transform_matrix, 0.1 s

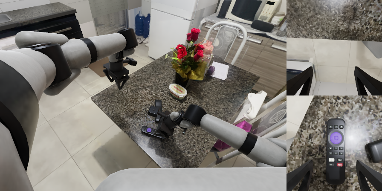R 429 -23 73, 18 45 -87, 93 -37 0, 64. L 571 179 239, 0 12 -99, -71 -70 -8, 61. Base. Camera 67 60 685, 69 -1 -72, -1 -100 1
right matrix: 0.322 0.930 0.178 0.429 0.812 -0.368 0.454 -0.023 0.487 -0.002 -0.873 0.073; gripper: 0.064
left matrix: 0.707 -0.707 -0.003 0.571 -0.701 -0.702 0.123 0.179 -0.089 -0.085 -0.992 0.239; gripper: 0.061
base: 0.000 0.000 0.000

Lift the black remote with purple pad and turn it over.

right matrix: 0.300 0.934 0.193 0.432 0.795 -0.357 0.491 -0.019 0.528 0.006 -0.849 0.066; gripper: 0.063
left matrix: 0.707 -0.708 -0.002 0.571 -0.702 -0.702 0.123 0.179 -0.089 -0.085 -0.992 0.239; gripper: 0.063
